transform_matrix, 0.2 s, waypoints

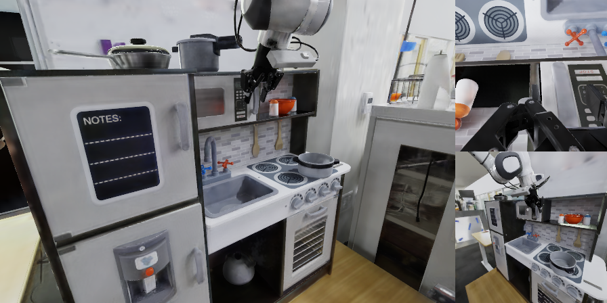R 710 -130 283, 48 -4 -88, 7 100 0, 54. Camera 157 332 342, 80 -51 -30, -55 -84 -4
matrix: -0.874 0.072 0.481 0.710 0.061 0.997 -0.038 -0.130 -0.482 -0.004 -0.876 0.283; gripper: 0.054

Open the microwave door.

matrix: -0.876 0.072 0.477 0.708 0.064 0.997 -0.033 -0.129 -0.478 0.001 -0.878 0.284; gripper: 0.014
